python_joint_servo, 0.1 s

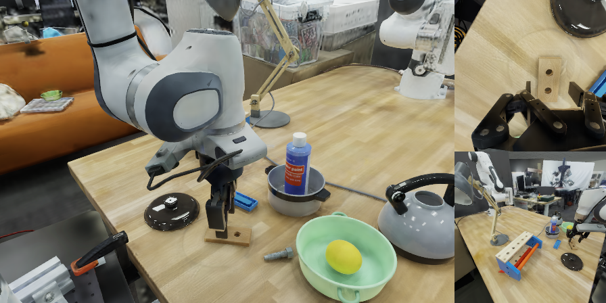R joints 2 15 6 -157 -5 172 55, 383 56 43, 1 0 -100, 68 73 0, 64. Camera 169 -337 451, 43 75 -49, 85 -52 -5
arm.servo_j([0.028, 0.253, 0.098, -2.742, -0.090, 3.001, 0.954])
arm.gripper.move(0.064)

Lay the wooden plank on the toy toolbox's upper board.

arm.servo_j([0.039, 0.327, 0.084, -2.707, -0.095, 3.035, 0.962])
